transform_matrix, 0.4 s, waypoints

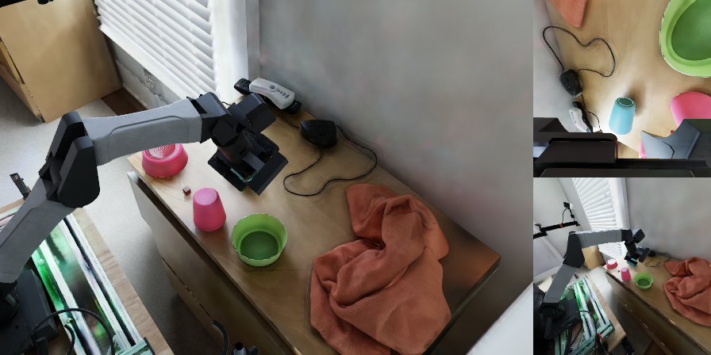R 560 59 112, 39 21 -90, -89 -18 -42, 73. Camera 236 -585 881, 34 55 -76, 85 -53 0
matrix: 0.249 -0.888 0.386 0.560 -0.962 -0.181 0.205 0.059 -0.113 -0.422 -0.900 0.112; gripper: 0.073

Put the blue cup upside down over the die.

matrix: 0.063 -0.929 0.364 0.589 -0.978 0.016 0.210 0.068 -0.201 -0.369 -0.908 0.045
